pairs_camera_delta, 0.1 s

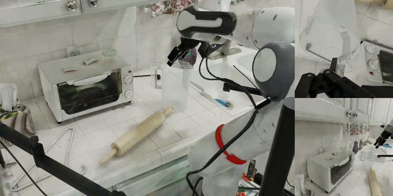R 114 -151 1268, -37 54 75, -63 45 -63, 88. Camera 823, 0 -84 -54

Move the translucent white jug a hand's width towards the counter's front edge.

position x=+0 y=+2 z=-4 rotation rx=+0.1 ry=+1.0 rz=-0.1 grip=+1
